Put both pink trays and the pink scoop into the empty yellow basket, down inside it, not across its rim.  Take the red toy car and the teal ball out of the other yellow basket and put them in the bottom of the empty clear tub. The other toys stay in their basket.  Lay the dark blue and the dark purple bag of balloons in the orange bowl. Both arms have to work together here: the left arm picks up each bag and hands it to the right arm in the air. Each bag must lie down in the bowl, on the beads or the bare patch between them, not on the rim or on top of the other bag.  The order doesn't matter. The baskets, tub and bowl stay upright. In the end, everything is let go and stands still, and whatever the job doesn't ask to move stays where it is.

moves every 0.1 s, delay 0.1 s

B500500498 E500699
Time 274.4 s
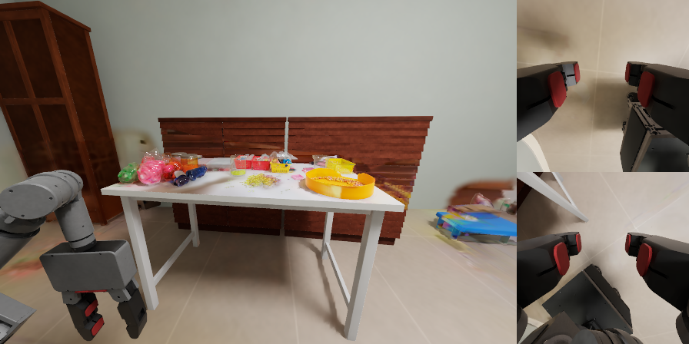C516 R629583288501595532573521435106e622507192 L396644337503600500600497498106e357582305 E500520

R502499501 L504498504 E500699
R502498501 L504498504 E500657
L503498502 E500587
L503498502 E500524
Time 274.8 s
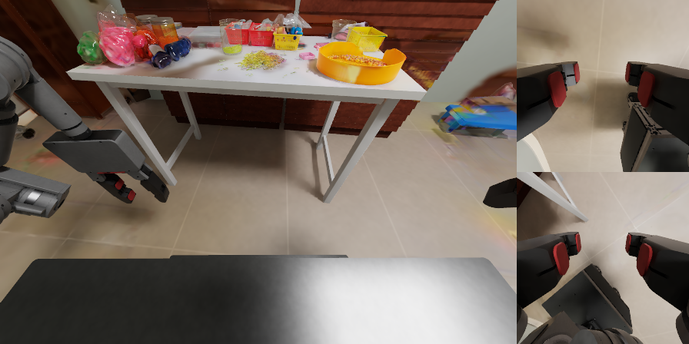C550 R630572287502595532573521435106e622496191 L398634337503600500600497497106e358571306 E500550

L502499502
hold
R500493500e500493500 L501492501e500492500
R500486500e500486500 L501485501e500485500
R500482500e499483501 L500481500e501482501
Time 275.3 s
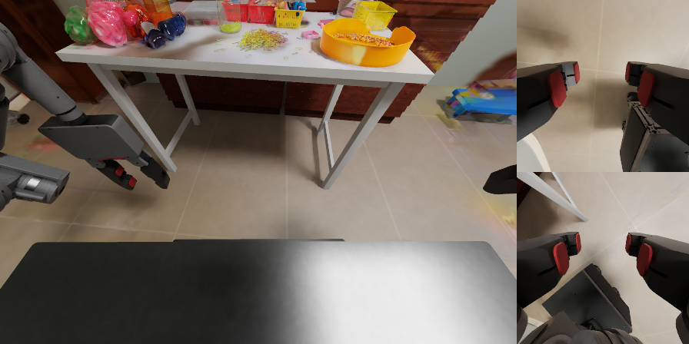C555 R630571287502595532573521435106e622494191 L398632337503600500600497497106e358570306 E500555

R500483500e500482500 L500483500e501484500
R500482500e500480499 L500482500e500482500
R500482500e500481500 L500482500e500482500
R500482500e500482500 L500482500e500482500
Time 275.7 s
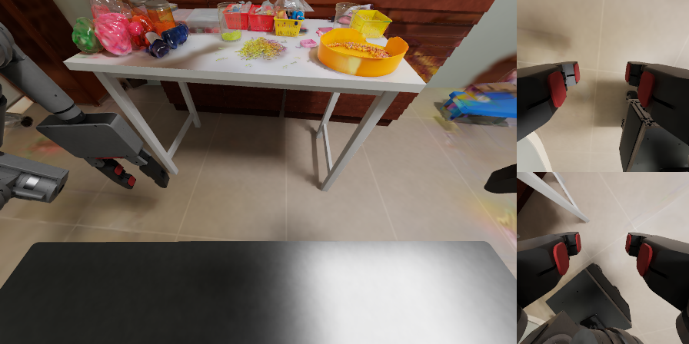C555 R632572279501595532573521435106e625496183 L400633327503600500600497498106e360571295 E500555

R500482500e500482500 L500482500e500482500
R500482500e500482500 L500482501e500482500
R500482500e500482500 L500482500e500482500
R500482500e500482500 L500482500e500482500
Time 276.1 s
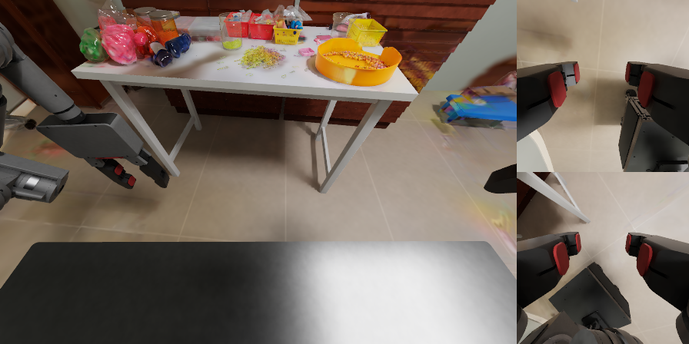C556 R622569278502595532572521434106e613493182 L391630332503600501600497496106e351567301 E500555

R500482500e500482500 L501482500e500482500
R500482500e500482500 L500482500e500481500
R500482500e500482500 L500482500e500482500
R500482500e500482500 L500481501e500482500
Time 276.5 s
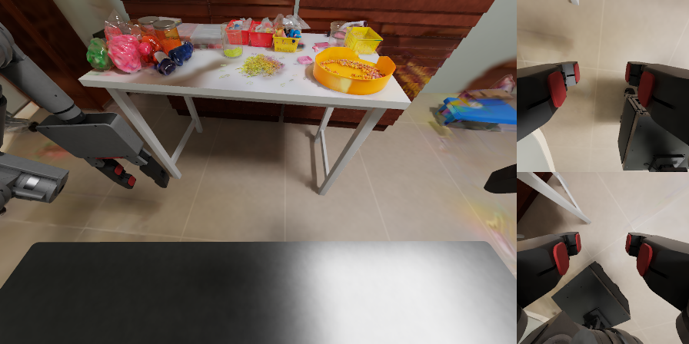C556 R631574279502595532573521435106e623498183 L399635329503600501600497497106e359573297 E500555

R500482500e500482500 L500482500e500482500
R500482500e500482500 L500482500e500482500
R500482500e500482500 L500482500e500482500
R500482500e500482500 L500482500e500482500
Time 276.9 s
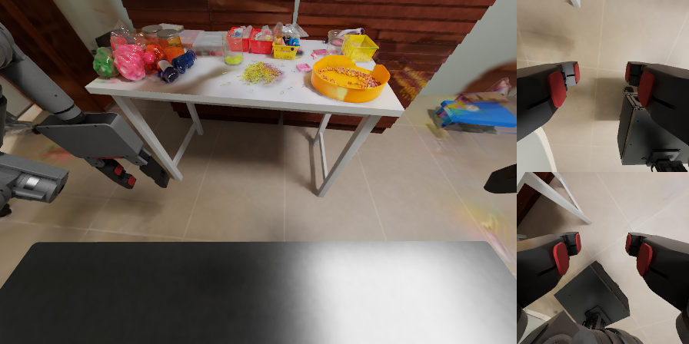C556 R630574279501595532574521435106e623497183 L397635326503600501600497498106e358572295 E500555

R500482500e500482500 L500482500e500482500
R500482500e500482500 L500482501e500482500
R500482500e500482500 L501482501e500482500
R500482500e500482500 L501482500e500482500
